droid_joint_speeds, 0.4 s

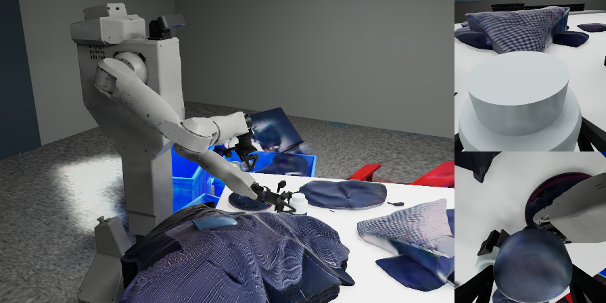R joints -68 -21 96 103 47 43 62, 432 144 271, 7 20 -98, -67 73 10, 66. L joints 3 7 -6 -60 7 -22 8, 653 213 62, 98 -18 -9, -18 -98 0, 83. Camera 962 -1594 994, -32 88 -34, 94 34 0

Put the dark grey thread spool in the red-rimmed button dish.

[0.00, 0.00, 0.00, 0.00, 0.00, 0.00, 0.00, 0.41, 0.01, 0.00, 0.00, 0.03, 0.01, -0.02, 0.01, 0.20]
